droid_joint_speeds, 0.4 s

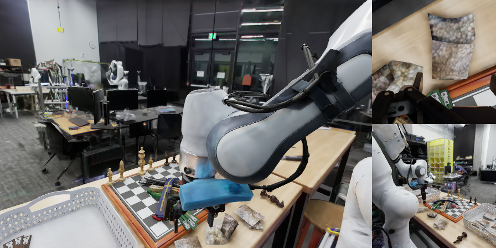R joints 9 -24 28 -158 15 136 53, 304 216 82, 0 -1 -100, 47 88 -1, 83. Camera 58 498 443, 70 -67 -24, -68 -73 6

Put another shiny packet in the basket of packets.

[-0.11, 0.30, 0.13, -0.06, -0.09, 0.34, 0.10, 0.00]
